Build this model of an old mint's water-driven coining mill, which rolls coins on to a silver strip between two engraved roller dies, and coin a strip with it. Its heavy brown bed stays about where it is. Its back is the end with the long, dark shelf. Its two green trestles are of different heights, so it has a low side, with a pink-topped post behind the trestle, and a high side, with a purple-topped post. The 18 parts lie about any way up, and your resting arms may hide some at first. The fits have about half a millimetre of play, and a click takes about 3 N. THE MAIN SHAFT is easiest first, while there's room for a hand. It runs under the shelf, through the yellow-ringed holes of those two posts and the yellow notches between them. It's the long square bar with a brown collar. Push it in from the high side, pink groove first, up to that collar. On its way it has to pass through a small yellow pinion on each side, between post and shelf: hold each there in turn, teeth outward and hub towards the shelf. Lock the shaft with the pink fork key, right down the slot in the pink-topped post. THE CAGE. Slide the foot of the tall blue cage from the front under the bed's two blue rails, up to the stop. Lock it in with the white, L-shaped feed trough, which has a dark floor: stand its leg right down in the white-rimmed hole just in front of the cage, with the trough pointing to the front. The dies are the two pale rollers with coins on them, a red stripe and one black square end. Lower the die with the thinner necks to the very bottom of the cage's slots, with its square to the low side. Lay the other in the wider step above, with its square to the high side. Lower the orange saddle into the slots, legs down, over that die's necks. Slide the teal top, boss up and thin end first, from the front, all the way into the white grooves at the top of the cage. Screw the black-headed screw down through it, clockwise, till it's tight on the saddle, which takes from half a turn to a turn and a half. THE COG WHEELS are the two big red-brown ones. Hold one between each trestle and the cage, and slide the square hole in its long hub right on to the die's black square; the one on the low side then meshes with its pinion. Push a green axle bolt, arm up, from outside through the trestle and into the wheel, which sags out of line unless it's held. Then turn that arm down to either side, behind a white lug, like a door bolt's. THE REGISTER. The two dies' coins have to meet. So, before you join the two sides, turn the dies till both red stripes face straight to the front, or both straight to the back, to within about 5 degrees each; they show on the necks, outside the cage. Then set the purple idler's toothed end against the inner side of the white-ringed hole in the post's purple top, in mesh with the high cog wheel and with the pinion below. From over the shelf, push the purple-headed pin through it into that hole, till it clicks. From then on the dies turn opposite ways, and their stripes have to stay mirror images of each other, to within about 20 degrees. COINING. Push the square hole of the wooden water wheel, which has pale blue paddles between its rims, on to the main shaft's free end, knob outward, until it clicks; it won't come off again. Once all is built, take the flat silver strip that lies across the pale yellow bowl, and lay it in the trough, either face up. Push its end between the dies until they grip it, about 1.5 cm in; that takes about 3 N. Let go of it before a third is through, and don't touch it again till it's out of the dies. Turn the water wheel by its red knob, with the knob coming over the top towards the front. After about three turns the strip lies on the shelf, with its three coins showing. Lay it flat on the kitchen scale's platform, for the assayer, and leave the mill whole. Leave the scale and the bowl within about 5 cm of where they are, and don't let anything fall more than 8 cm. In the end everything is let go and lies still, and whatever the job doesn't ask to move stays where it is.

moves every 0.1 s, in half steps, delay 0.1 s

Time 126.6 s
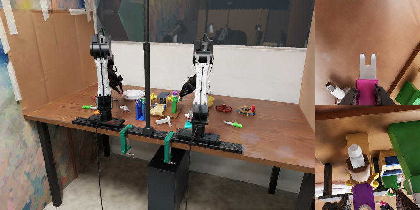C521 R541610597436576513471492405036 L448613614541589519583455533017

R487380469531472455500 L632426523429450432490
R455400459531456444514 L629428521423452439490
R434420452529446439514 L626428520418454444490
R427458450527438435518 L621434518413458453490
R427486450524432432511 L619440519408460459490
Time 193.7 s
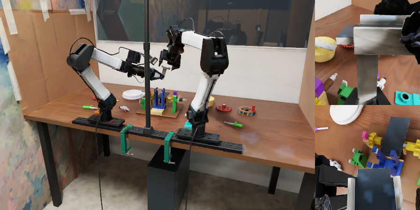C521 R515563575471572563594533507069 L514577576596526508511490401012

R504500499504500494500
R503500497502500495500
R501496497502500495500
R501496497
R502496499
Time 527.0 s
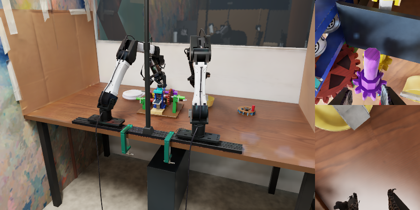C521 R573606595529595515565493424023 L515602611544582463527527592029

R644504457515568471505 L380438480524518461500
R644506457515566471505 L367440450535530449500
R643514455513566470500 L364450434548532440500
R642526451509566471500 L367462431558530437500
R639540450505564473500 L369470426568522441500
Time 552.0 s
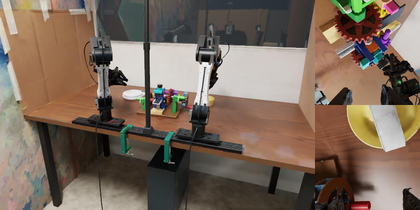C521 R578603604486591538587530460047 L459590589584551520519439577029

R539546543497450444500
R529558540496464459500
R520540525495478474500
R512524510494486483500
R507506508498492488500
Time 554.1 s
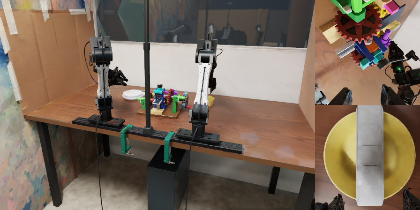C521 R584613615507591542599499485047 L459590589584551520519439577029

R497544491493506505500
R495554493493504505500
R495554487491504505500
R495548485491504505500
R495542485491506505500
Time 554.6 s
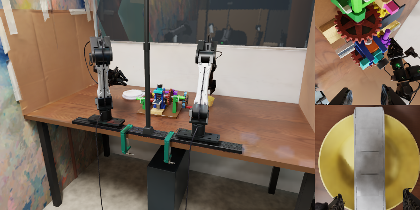C521 R585617618508590542599499485047 L459590589584551520519439577029

R495542487491506505500
R495540487493506505500
R497532486493504505500
R497530486495504504500
R498534488495504504500
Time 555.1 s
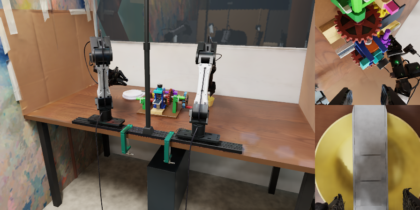C521 R585620619508591542599499485047 L459590589584551520519439577029

R497532486493504505500
R495532481491504505500
R495526481493504505500
R495520481493504505500
R495520481493504505500
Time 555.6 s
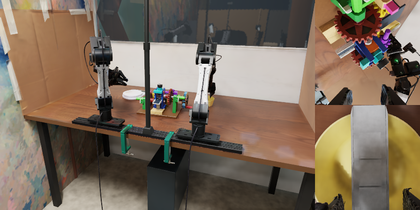C521 R585622620508590542599499485047 L459590589584551520519439577029

R495520481493504505500
R495520481493504505500
R497514486495504504500
R499508492
R498504494
R499502496
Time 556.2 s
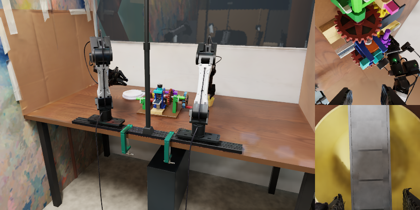C521 R585624618507591540598500483047 L459590589584551520519439577029

hold
hold
hold
hold
R500498500500500500460
R501500502500500500460
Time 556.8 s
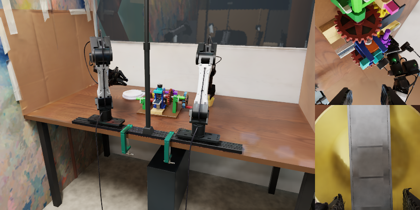C521 R585625617507592539598500482040 L459590589584551520519439577029

R501498502502500499467
R501498502502500499467
R501498502500500500467
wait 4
R500470500
R500442500
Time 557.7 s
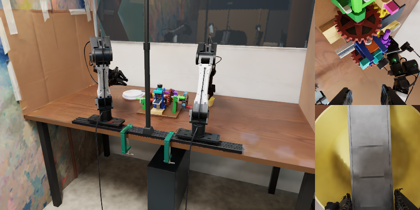C521 R584625617507592539598500482033 L459590589584551520519439577029

R491412486507502502490
R482388475514504503490
R467372457522506509490
R454376438524508515490
R447402430522510520490
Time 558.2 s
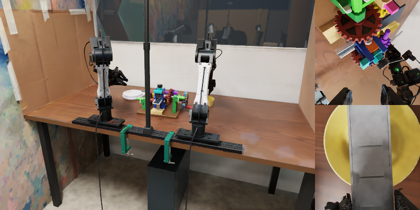C521 R582612610505592538598503480033 L459590589584551520519439577029

R443428431517510524490
R447446441513510523490
R445448441511510526490
R440446441511510530490
R441448443513510529490
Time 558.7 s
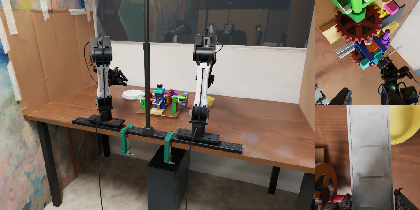C521 R573601596496590544595517473033 L459590589584551520519439577029

R437446444512510532490
R434450441507512536490
R439454448506510534490
R436454451504512539490
R430454447501514544490
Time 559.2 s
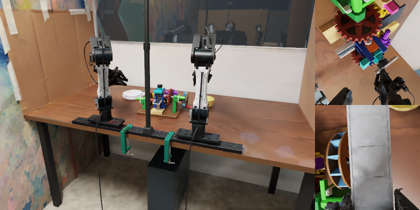C521 R563594585483587547587535465033 L459590589584551520519439577029

R443464461502510535490
R442462463500510536490
R436464459493512541490
R425462453489512546490
R424456453488514549490
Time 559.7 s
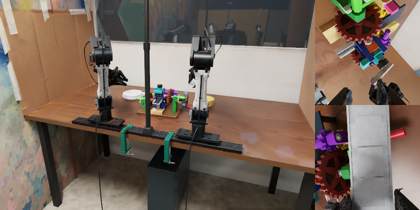C521 R553589576468584545573552455033 L459590589584551520519439577029

R420458455483514548490
R418462455479514548490
R414464457475512543490
R414464457472510540490
R411468460468506529490
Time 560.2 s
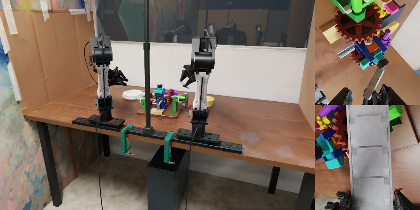C521 R538585566449580533553559439033 L459590589584551520519439577029

R412470464466504519490
R434470481479502512490
R440484486480498497490
R436496481479492484490
R436504481487484471490
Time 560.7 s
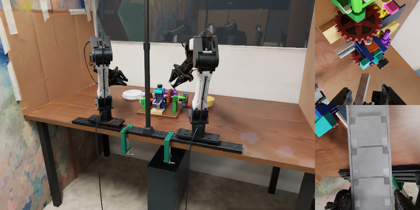C521 R522584559443581512551547428033 L459590589584551520519439577029

R448512487495484462490
R462516495505484456490
R470518500511484454490
R476520504519484453490
R479520507524482455490
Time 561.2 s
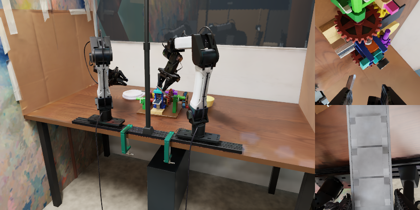C521 R508589553463593498572528437033 L459590589584551520519439577029

R481522511529482458490
R481520518534482458490
R482522521537482461490
R483524523540482462490
R487528524542482464490
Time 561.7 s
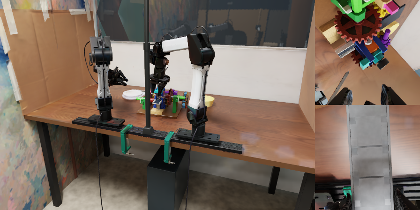C521 R501596551487599507587514454033 L459590589584551520519439577029

R492538520541482462490
R499548522541486462490
R501550525540488464490
R508532523532494471490
R517526524524498479490
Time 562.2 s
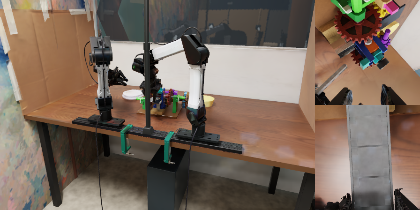C521 R496605553504596527595505469033 L459590589584551520519439577029

R518522525521502486490
R517524524517502488490
R515522518512502487490
R514518516511502490490
R511510513510502492490
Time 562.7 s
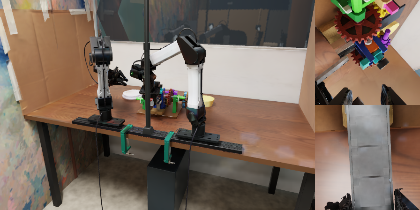C521 R497611556511593534595500469033 L459590589584551520519439577029

R511508513509500495490
R508508516509500497490
R511510517508500497490
R513512519507500495490
R512508517507500495490
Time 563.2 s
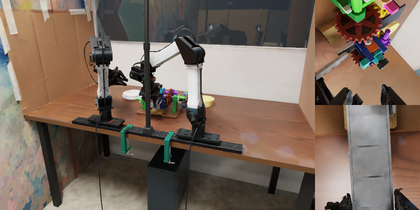C521 R496613557510593536595502469033 L459590589584551520519439577029

R513504512506500494490
R515500512506500494490
R515498512506500494490
R515498512504500494490
R515498512504500494490
R512500510505500496490
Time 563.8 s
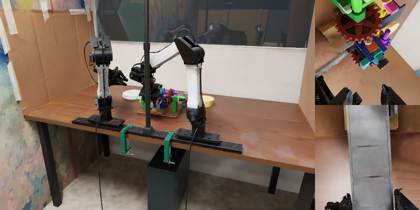C521 R497614558511592537595501469033 L459590589584551520519439577029

R508500505
R503498503
R501496502
hold
hold
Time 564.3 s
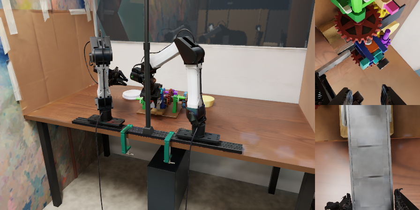C521 R498614559513591539595499469033 L459590589584551520519439577029

hold
R499500504500500500490
R500502506499502498490
R499508504
R499512503
R497512503
R497512503
R498510501
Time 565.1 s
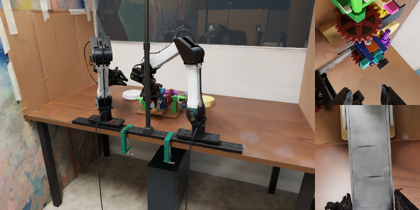C521 R498614560513591539595500469033 L459590589584551520519439577029

R498508501
R498506507
R500504513
R500504511
R498502511
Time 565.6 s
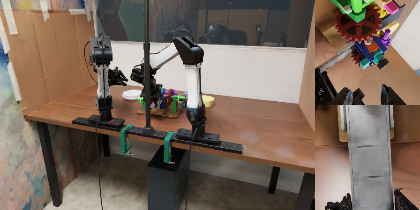C521 R499615561514591539595499468033 L459590589584551520519439577029

R496502512
R497502514
R497500514
R495500510
R495500508
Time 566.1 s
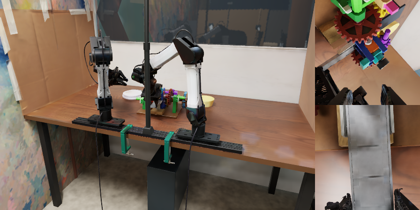C521 R499615562514591539595499469033 L459590589584551520519439577029

R494500506
R494500506
R493500505
R494500502
R496498501
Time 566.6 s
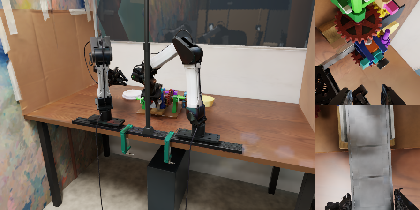C521 R499616563515591539595498468033 L459590589584551520519439577029

hold
hold
R497498497
R497498497
R497498497
R496498499
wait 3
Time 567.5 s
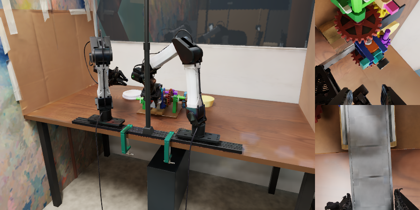C521 R499615563514591539595499468033 L459590589584551520519439577029

hold
R503500508
R504500516
R507500521
R508500523498498501490
R507500521
R504500522
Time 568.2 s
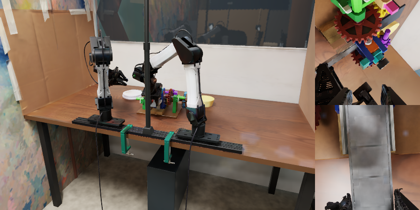C521 R500615566514592538595499467033 L459590589584551520519439577029

R502502518
R502502518
R502500518
R502500518
R504500516
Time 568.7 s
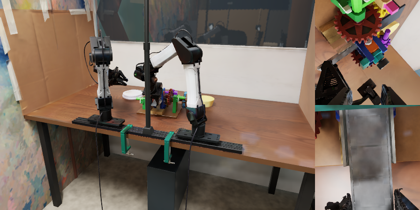C521 R501615568514592537595499468033 L459590589584551520519439577029

R502500512
R502500510
R499500509
R499500509
R501502508
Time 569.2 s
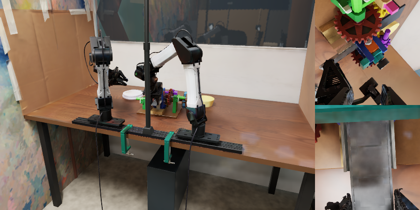C521 R501615569513592537595499468033 L459590589584551520519439577029

R500502506
R499502504
hold
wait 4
R503500508
R503500514
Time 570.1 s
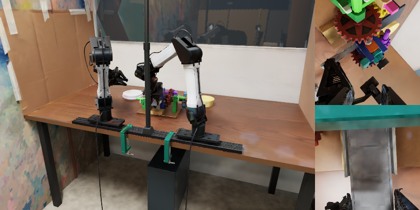C521 R501615570513592537595499468033 L459590589584551520519439577029

R504500518
R504500518
R504498518
R504498518
R505496519
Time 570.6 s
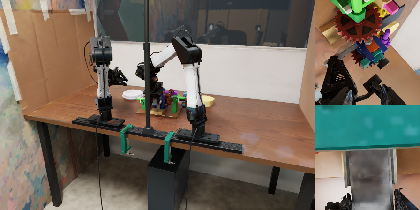C521 R502615573513592538595499469033 L459590589584551520519439577029

R506496521504502499490
R506496521
R505496519
R505496519
R505496519
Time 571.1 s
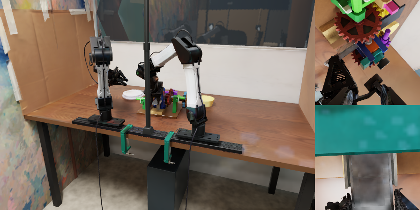C521 R502615573513592537595499469033 L459590589584551520519439577029

R505496519
R505496519
R505496519
R505496519
R505496519
R505496519
R505496519
R505496519
R505496519
R507492525508502497490
R506490530509504497490
R506488530509504497490
R506490530509504497490
R506490530509504497490
R506488530510504498490
R506488530510504498490
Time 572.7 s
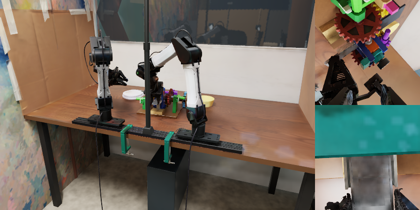C521 R502615573513592537595499468033 L459590589584551520519439577029

R506490530509504497490
R506490530509504497490
R506488530510504498490
R506488530510504498490
R506488530509504497490
R506488530509504497490
R506488530510504498490
R506488530510504498490
R507486531512504498490
R508484535514504497490
R508484535514504497490
R508484535514504497490
R508484535514504497490
R508484535514504497490
R508484535514504497490
R508484533514504497490
R508484533514504497490
R508484533514504497490
R508484533514504497490
R508484533514504497490
R508484533514504497490
R508484533514504497490
R507484531514504497490
R507484531514504497490
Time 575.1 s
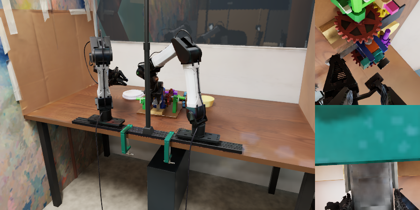C521 R502615574513592537595500468033 L459590589584551520519439577029

R509484531514504497490
R508484529514504497490
R508484529513504495490
R508484529513504495490
R508484527513502495490
